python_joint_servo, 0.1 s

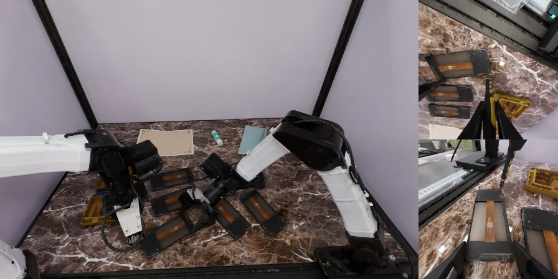R joints 57 127 66 6 -53 -49, 171 41 14, -41 77 -49, 88 47 0, 73. L joints -57 90 65 -67 -1 102, 144 183 106, -1 3 -100, -36 93 3, 15. Camera -183 1 622, 77 -7 -63, -10 -99 -1
right.servo_j([0.987, 2.223, 1.148, 0.113, -0.920, -0.851])
right.gripper.move(0.073)
left.servo_j([-0.989, 1.562, 1.131, -1.162, -0.012, 1.778])
left.gripper.move(0.015)

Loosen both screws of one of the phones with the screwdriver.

right.gripper.move(0.062)
left.servo_j([-0.989, 1.565, 1.106, -1.129, -0.006, 1.145])
left.gripper.move(0.000)
